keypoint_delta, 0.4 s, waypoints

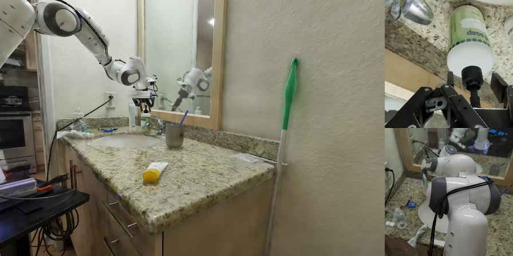R -303 81 1275, 3 86 50, -100 0 7, 53. Camera 228, 0 15 99, 100 -3 0

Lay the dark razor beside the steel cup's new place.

R484455465497503494506501498
